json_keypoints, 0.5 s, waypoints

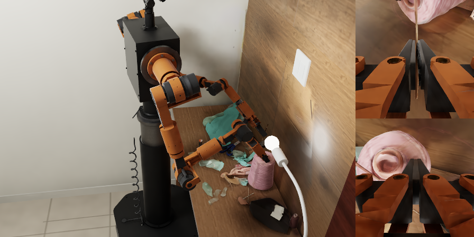R 479 -288 190, 59 5 -81, 9 -100 0, 0. L 513 -176 262, 44 -65 -62, 17 73 -66, 2. Base. Camera -343 -1446 1359, 25 79 -56, 95 -30 0
{"right": {"points": [408.3, -294.6, 287.0, 477.7, -278.2, 190.0, 479.4, -298.1, 189.9]}, "left": {"points": [460.9, -97.2, 336.2, 515.1, -167.4, 254.7, 511.3, -183.9, 269.4]}, "base": [0.0, 0.0, 0.000]}

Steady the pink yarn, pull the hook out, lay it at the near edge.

{"right": {"points": [408.3, -294.8, 286.9, 477.7, -278.5, 189.9, 479.4, -298.4, 189.8]}, "left": {"points": [480.0, -71.1, 371.6, 535.3, -141.9, 291.4, 531.7, -156.6, 304.5]}}
